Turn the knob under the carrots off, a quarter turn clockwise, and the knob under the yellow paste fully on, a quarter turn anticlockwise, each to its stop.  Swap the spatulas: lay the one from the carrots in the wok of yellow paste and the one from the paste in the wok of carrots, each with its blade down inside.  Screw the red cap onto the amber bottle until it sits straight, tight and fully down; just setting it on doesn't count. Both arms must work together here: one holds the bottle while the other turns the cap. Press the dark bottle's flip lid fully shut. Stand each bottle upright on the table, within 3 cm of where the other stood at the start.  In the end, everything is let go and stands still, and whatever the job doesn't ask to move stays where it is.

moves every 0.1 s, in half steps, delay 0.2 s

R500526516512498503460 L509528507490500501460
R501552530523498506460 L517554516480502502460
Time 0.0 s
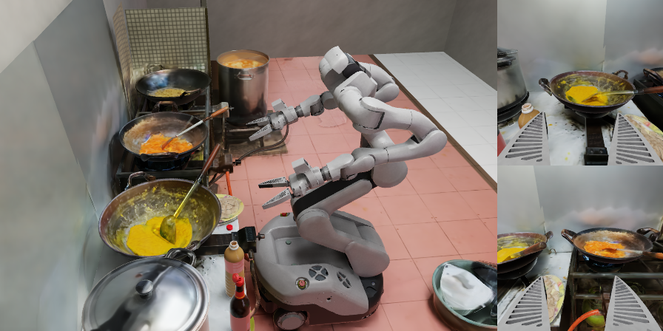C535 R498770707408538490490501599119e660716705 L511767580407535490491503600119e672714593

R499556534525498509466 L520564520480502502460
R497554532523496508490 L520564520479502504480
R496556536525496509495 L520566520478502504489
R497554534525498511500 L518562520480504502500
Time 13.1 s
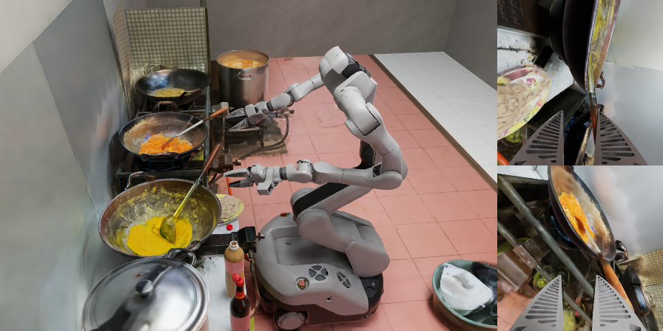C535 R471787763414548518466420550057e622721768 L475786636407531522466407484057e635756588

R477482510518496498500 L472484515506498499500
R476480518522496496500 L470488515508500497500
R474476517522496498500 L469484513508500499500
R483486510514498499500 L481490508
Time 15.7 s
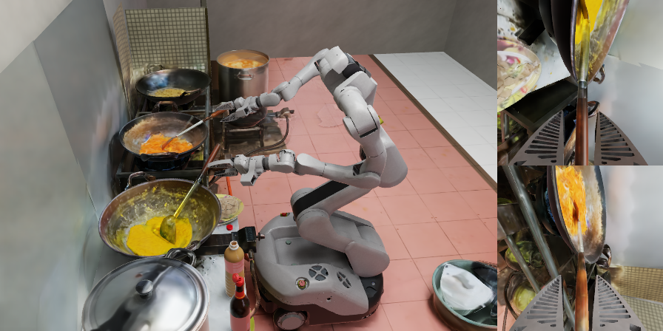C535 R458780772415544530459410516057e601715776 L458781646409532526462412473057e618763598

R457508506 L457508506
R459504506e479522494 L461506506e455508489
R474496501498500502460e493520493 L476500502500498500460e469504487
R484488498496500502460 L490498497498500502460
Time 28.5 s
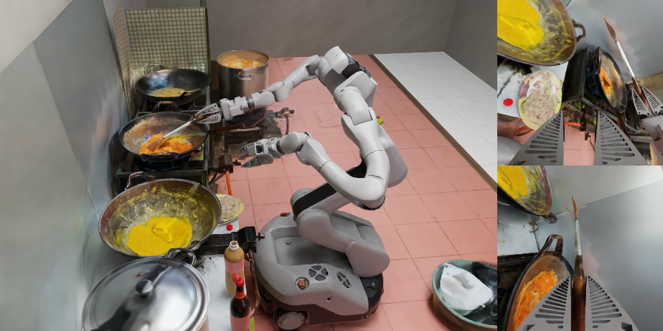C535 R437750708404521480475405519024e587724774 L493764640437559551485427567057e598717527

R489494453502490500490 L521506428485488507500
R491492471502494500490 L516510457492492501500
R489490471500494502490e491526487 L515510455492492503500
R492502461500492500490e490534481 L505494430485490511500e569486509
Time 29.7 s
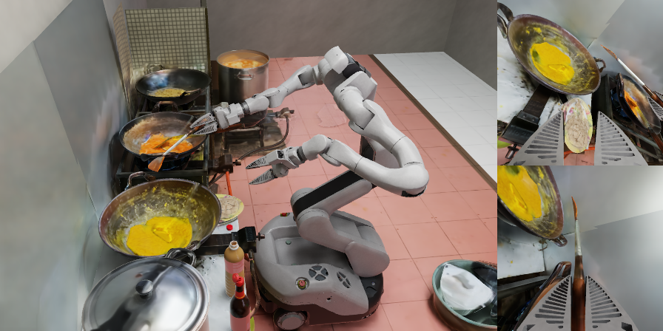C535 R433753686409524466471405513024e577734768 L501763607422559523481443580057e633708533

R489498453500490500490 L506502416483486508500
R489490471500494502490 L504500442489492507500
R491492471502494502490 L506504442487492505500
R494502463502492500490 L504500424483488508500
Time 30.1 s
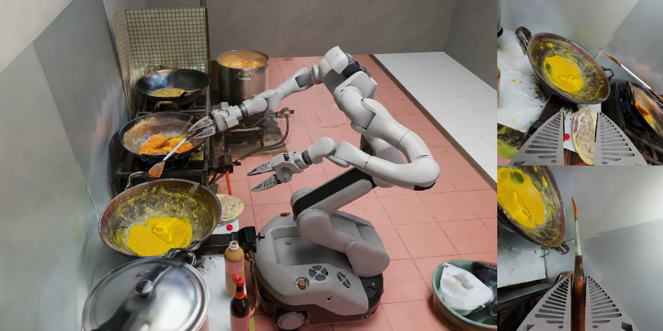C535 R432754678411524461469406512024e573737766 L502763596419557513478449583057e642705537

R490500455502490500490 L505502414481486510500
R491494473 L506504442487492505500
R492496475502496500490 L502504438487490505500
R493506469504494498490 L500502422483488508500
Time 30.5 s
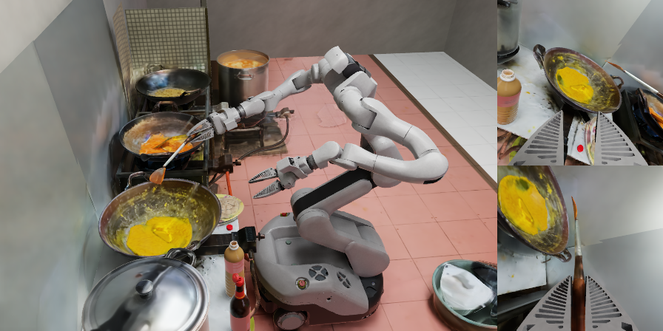C535 R431755671413525457468406508024e570739764 L503763585415553503475456586057e650703542

R489506467504494498490 L503502412481486510500
R490498479 L502502438487490507500
R494502479502496500490 L502504438487490507500e511490507
R496512476506494499490 L500502422481488510500e511494509
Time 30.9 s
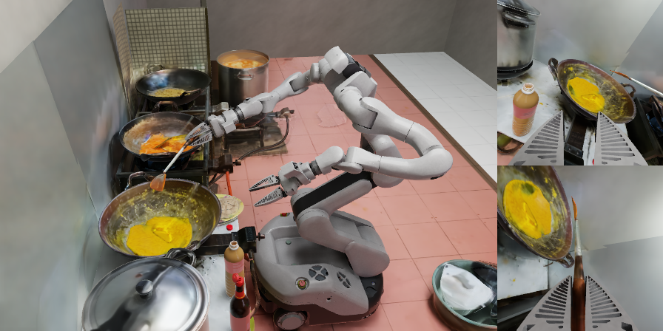C535 R430757665415528455467406505024e566741761 L504764573413549492471463588057e655702546

R495516473506494499490 L503506412481488510500
R494504483e491510487 L500502438487492505500
R495510489506498499490 L500504438485490505500
R499522490510496497490 L500502424481488510500
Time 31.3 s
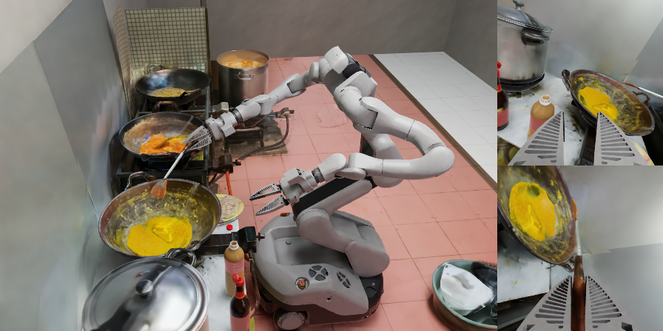C535 R429760661417530453466406501024e563742759 L504765561411543482467469589057e657702548

R497526490512498497490 L499502409479486512500
R495514493508498499490 L498498438485490507500
R494514497506500497490 L498498439485492507500
R496524498510500497490 L498498423481490510500
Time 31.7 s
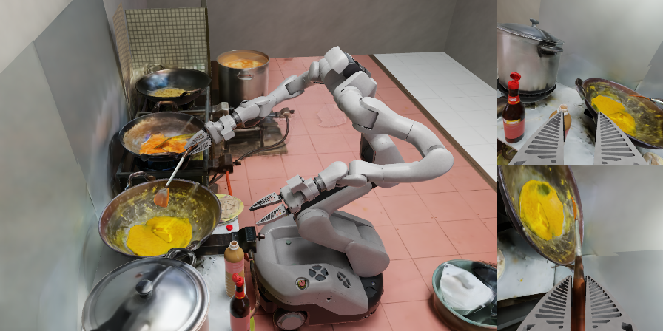C535 R429764659418535454464407493024e561743757 L504767549411536472462476589057e657706550

R496530496512500497490 L499502413481486510500
R494516499508500499490 L498498439487490507500
R496516502508500497490 L498496439485492507500
R498528502512500497490 L499498426479490510500
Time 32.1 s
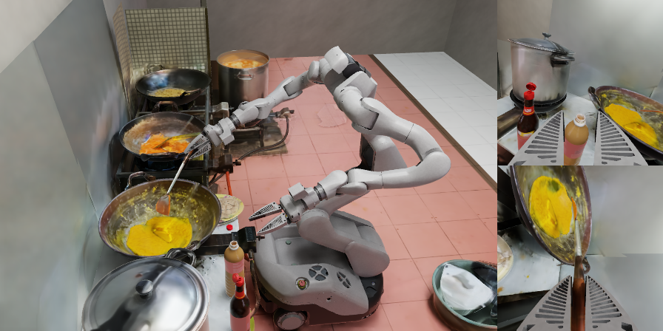C535 R429770658420540456462409487024e558743755 L504768537412529463457482589057e657711551

R496532502514500497490 L500500416479488510500
R494518503510502497490 L500496440485490507500
R494512503508502499490 L500496442485492509500e494536518
R496516502508500499490 L499498426481490510500e490546519
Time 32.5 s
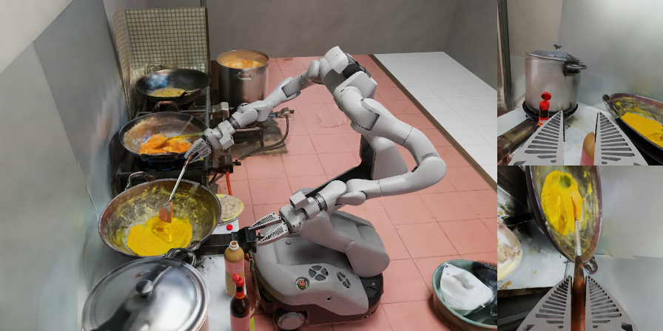C535 R429776658421546459459411479024e556744754 L504769525413521455452489587057e655716553

R498522502508500497490 L502500420481486508500
R496512502 L500496444487490507500
R498508502504500500490 L499494452487492507500
R498508502 L501496454487494505500
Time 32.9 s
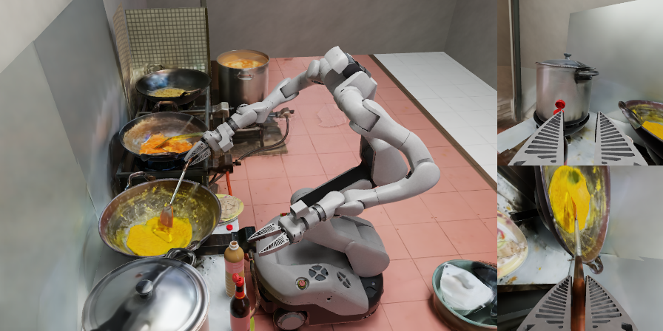C535 R429779658422549462458413474024e554744752 L504770514416511447446494584057e653724555

R498510502504500498490e501508490 L500496456489494505500
R498506502 L500494464489496505500
R502508498 L499496472490496503500
R502508500 L500496476492496501500
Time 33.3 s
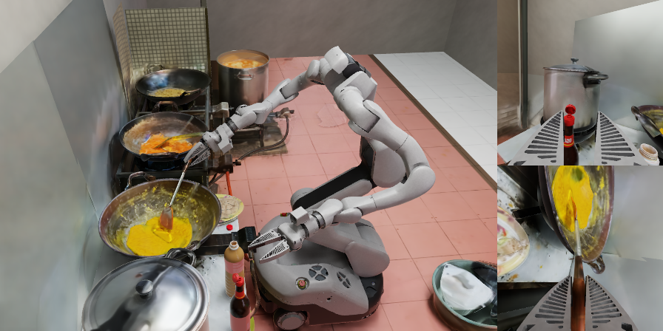C535 R428780658422550464458414472024e554745751 L504770506418505443443497582057e650728556

R502506502502500500490 L502496478494498501500
R502506500 L502496480494498501500
R502508500 L502494480492498501500
R500506502 L502494482492498501500
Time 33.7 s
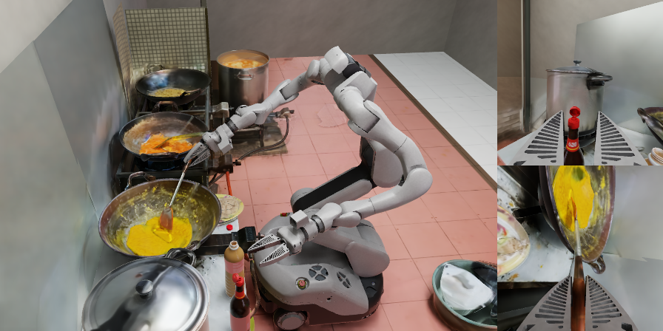C535 R428781658422550464458414471024e554745751 L504771503419503442442498581057e649730556

R500506500502500498490 L502496484494498501500
R502506500 L501496486
L501496490
L501496492
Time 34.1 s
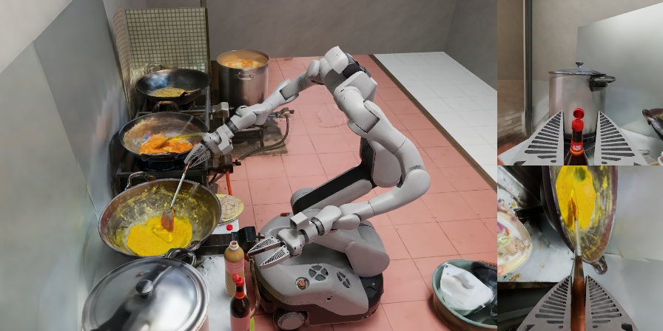C535 R429782658422551464457415470024e554746750 L504771500420500440440500580057e648732556

L501494494
L501494494
L502496496
L502498496
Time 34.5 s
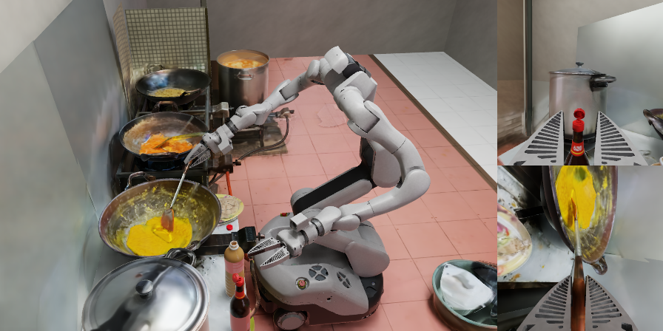C535 R429782658422551464457415470024e554746750 L504771500420500440440500580057e648732556

hold
hold
hold
hold
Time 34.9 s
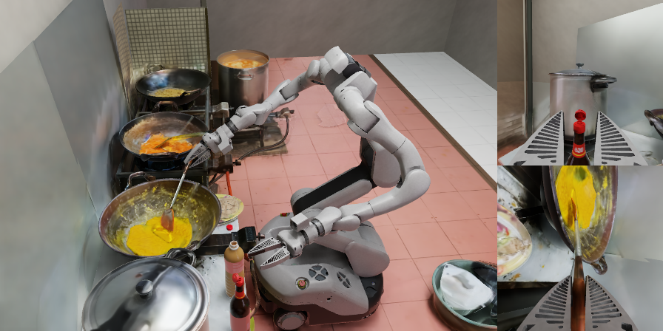C535 R429782658422551464457415470024e554745750 L504770499420499440440501580057e648732556

R500500500500500500535
R500500500500500500535
R500500500500500500529
R500500500500500500506
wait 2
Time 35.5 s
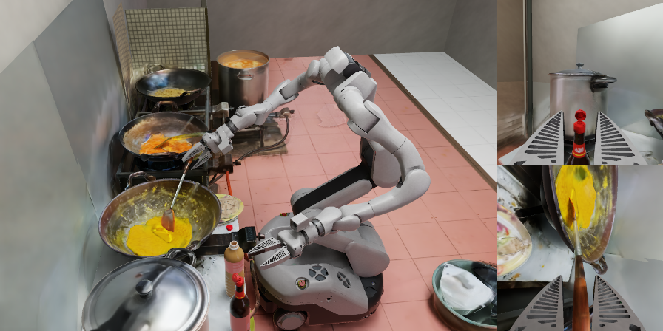C535 R429782658422551464458415470057e554745750 L504770499420499440440501580057e648732556

hold
R525488509 L476498483500500500460
R551474517500502498500 L453494467500498500460
R542482518 L460496474500500500461
R540504506501502494489 L459494472500500502486
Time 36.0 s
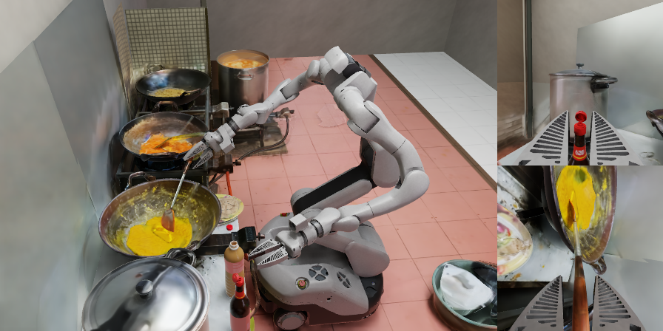C535 R432780659422551464458415470057e555745752 L502770497420499440440501580026e646733555

R548518499501504490489 L447498463
R537514496501502494495 L458496474
R535526487499502492500 L458494474
R544544480501504486500 L449496465
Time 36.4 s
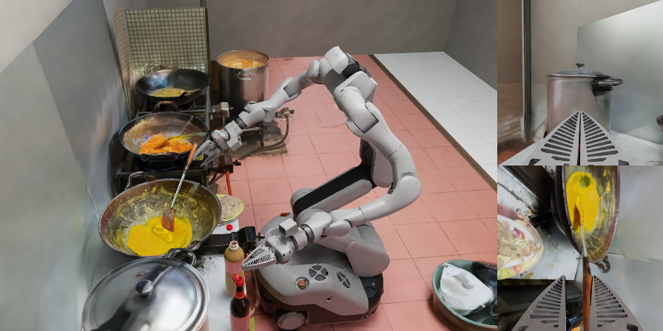C535 R440780660423555466454417470046e558744754 L494769491420498440440501580000e639736552

R534534481499504488500 L460494474
R526526479499504492500 L470496481
R535540475501504488500 L470504479
R531538475499504488500 L474504483
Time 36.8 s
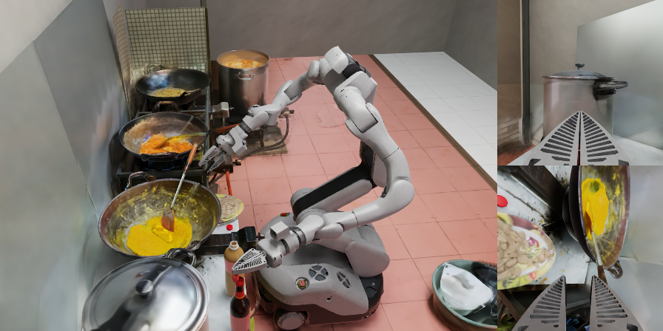C535 R447788658427561468447421470046e559747751 L486768486420498440440501580000e632738549

R526534477499504490500e505524468 L488510497
R537546474499504486500 L502518504
R537546474499504486500 L506516505
R535542475501504488500 L509512507
